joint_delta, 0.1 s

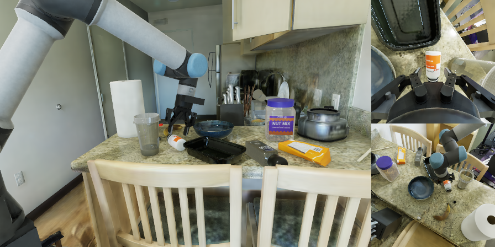R joints -204 -55 84 -102 -88 96, 616 -122 67, -25 15 -96, -82 49 29, 64. Camera -104 -578 331, 84 48 -26, 49 -87 -6

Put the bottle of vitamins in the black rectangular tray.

R500511526466501501500
